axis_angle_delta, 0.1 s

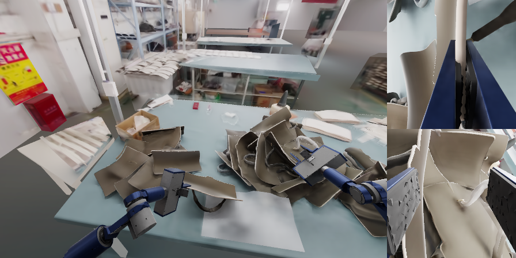R 635 -494 220, 92 -7 -38, 24 -68 69, 49. L 512 28 125, 57 -45 -69, -67 23 -70, 1. Base. Camera 114 2 753, 79 0 -61, 0 -100 1

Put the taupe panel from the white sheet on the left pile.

right position: 0.0 0.0 0.0; rotation: -0.90 0.43 0.00 0.2; gripper: 4.9
left position: 2.7 4.8 2.4; rotation: 0.29 -0.33 0.90 12.3; gripper: 0.0
base: 0.0 0.0 0.0
